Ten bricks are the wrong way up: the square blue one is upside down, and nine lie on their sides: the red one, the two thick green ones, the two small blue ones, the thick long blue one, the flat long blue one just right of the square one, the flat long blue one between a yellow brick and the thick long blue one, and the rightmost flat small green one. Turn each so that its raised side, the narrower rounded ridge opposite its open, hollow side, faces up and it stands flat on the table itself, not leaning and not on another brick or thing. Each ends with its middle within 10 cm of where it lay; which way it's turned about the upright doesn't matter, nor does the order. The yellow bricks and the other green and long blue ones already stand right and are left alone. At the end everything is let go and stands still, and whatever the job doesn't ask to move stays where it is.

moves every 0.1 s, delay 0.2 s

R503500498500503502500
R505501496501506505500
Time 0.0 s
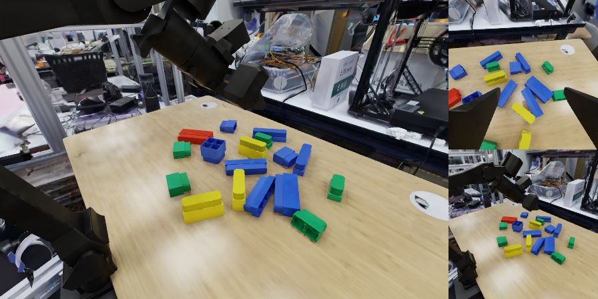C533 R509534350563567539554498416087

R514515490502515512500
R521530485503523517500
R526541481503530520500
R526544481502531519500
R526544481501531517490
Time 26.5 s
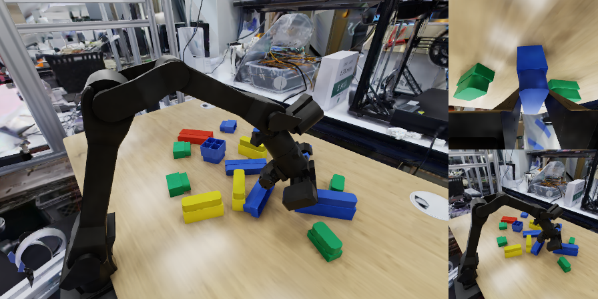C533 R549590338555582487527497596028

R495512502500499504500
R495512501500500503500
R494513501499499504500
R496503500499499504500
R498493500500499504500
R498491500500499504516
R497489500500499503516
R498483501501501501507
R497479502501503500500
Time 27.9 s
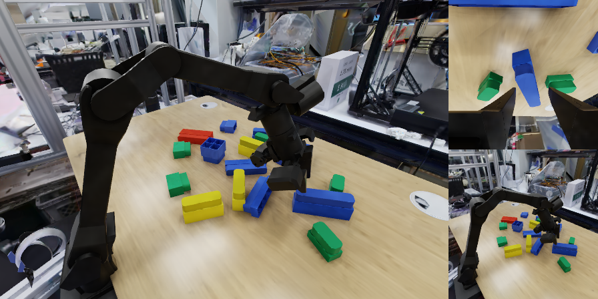C533 R542581341543589487551488585045

R478505516517543506509
R479507516514545506513
R480507517512545506506
R482508518509545505510
R484508518507545504505
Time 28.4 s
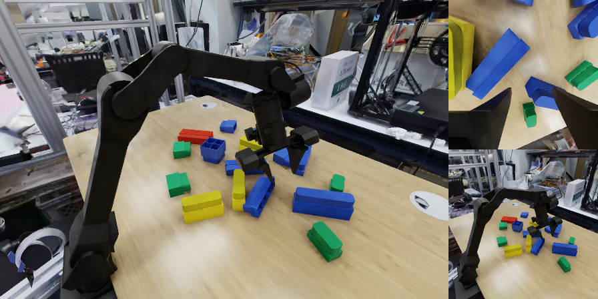C533 R530583349524596486596479521059

R487507516505543503500
R488507515503540503500
R492505511502528502500
R495503507501517501500
R498501504500507501500
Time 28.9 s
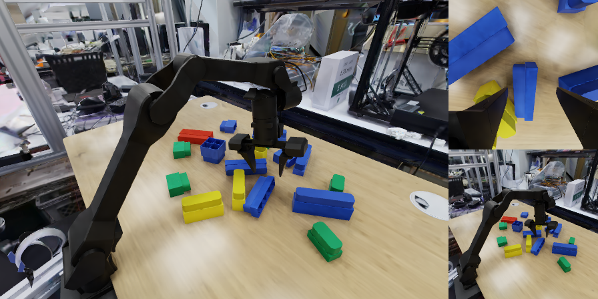C533 R523586357507598481585484450067

hold
hold
hold
hold
hold
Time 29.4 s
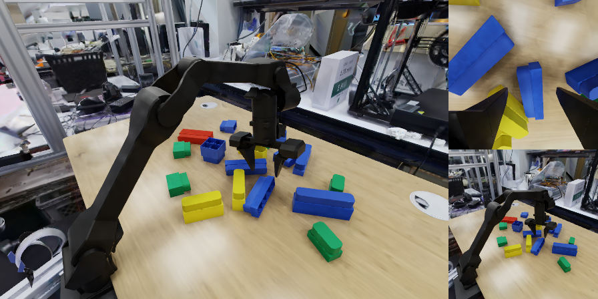C533 R522587358504598480579484441067

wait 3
R500511499
R501521499500499500500
R501524497
R501519498
R500513499
R500507499
R501503498500500500463
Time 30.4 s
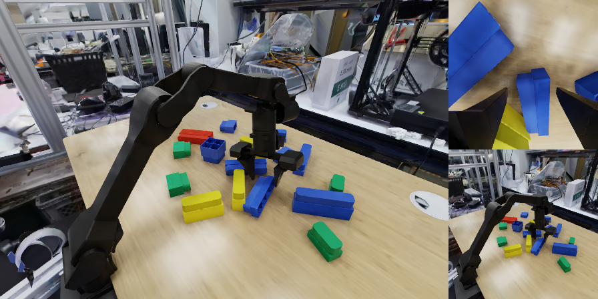C533 R522595357504598480580485442067

R501503498500500500463
R501500499500500500477
hold
hold
hold
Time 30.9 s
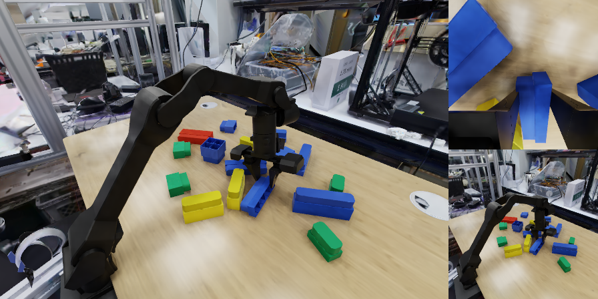C533 R523597357505598480580485442033

R500501500500500500506
hold
R500493498500498500500
R499485496500496500500
R496476488502485500500
R493470480503474500500
R492471473502465500500
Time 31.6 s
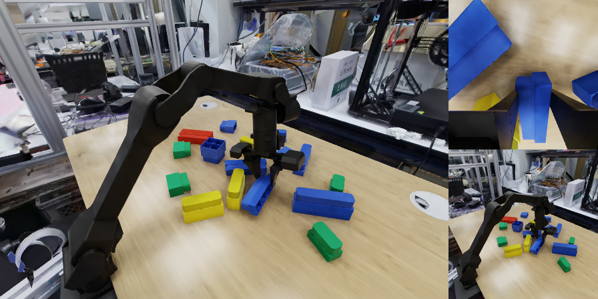C533 R522593356505598481583485446034

R491474472501461500500
R491481471499461500500
R492484472499462499500
R493493472498460498500
R494501471497459498500
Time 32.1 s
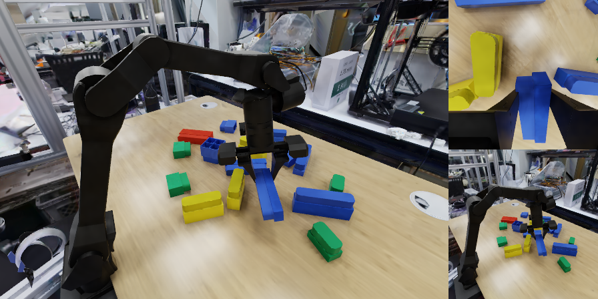C533 R518580342512599491599488503034

R495522478496468498500
R497537485497477498500
R499539493498488500500
R500532497499495500500
R502521500
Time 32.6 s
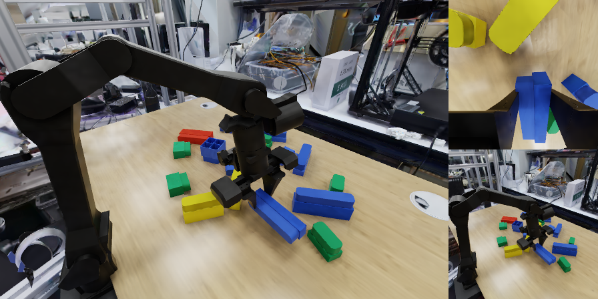C533 R516589332517598496583487554034

R501515500
R500507500
R499502499
hold
hold
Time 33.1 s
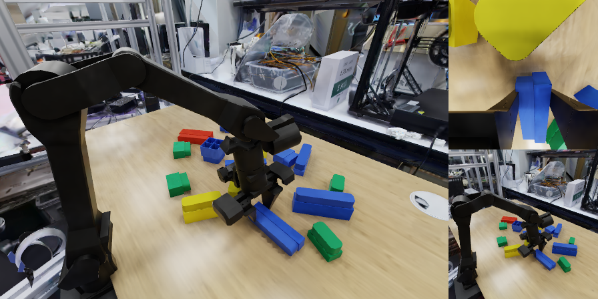C533 R516597331518598496582487556034

hold
R501499500500500500516
R500499500500500500516
R500493500501500500509
R499488499502500499500
R500479491510498494500
R499475484518496489500
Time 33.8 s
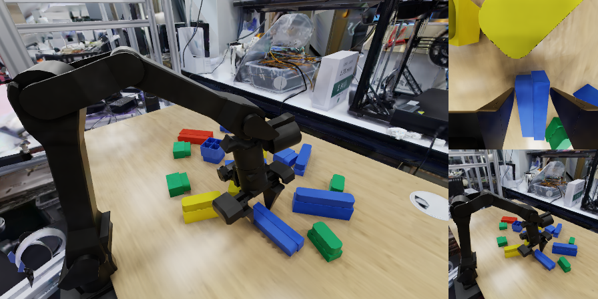C533 R516595331518598497582487556049

R505479480520493485515
R511484481519491483515
R512490486513493487507
R509495491507496492500
R505498497503498497500
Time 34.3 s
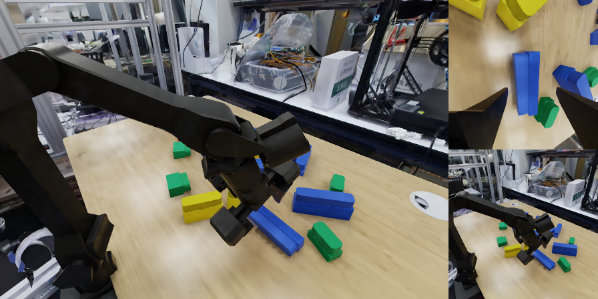C533 R518586324536589527571455554065

R502499499
hold
hold
hold
hold
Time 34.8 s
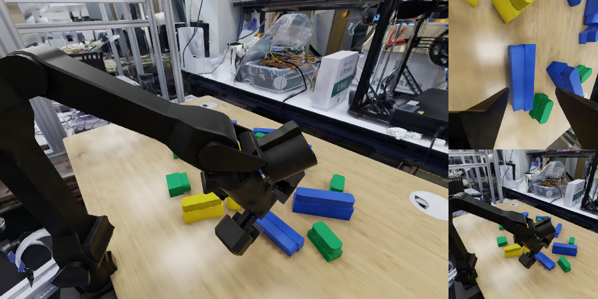C533 R520585322539586532567449554064

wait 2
R502511502
R505520503
R504523503
R504520502
R503513501
R501507501
R501506500499501499485
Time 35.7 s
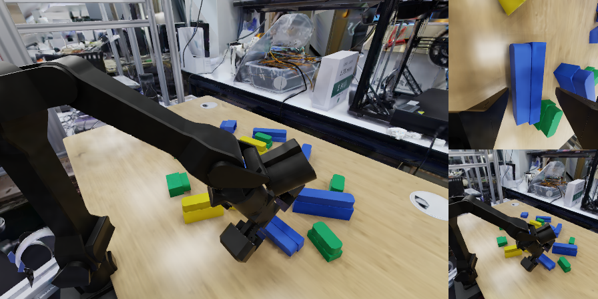C533 R522593323539586533567449554064

R500509499500501500485
R499506500500500500479
R500501500500500500489
R500500500500500500492
R500500500500500500495
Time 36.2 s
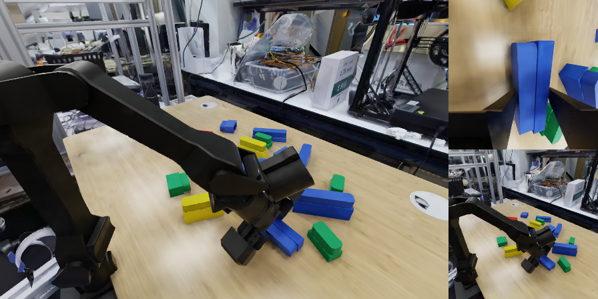C533 R522596323540586532567449553040

R499500500500500500495
R500500500500500500495
R500492500501502501505
R500484500502504501500
R499481501508517506500
R500482503514528509500
R500485503519537512500
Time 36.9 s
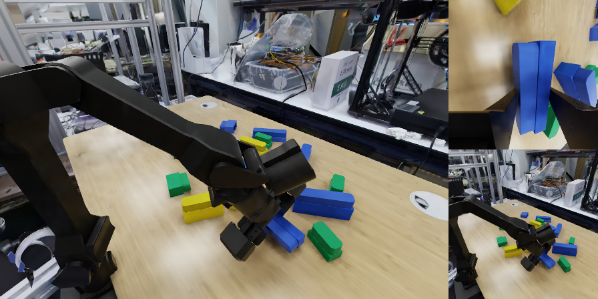C533 R522592324540586532571449548038

R500488503521540513500
R500491502521540513500
R500493503521538511500
R500494503521539511500
R500495503523540512500
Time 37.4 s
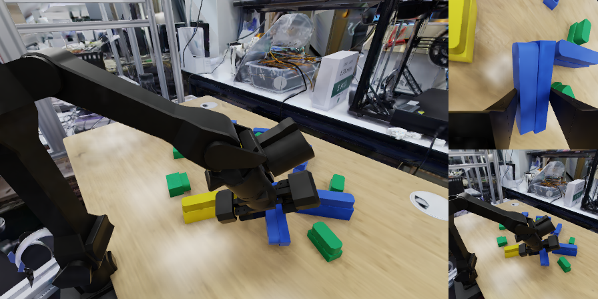C533 R523586325543585531590462479038

R499496503523539511500
R499497502523538510500
R500498503525539511500
R500499503527541511500
R500499503526539511500
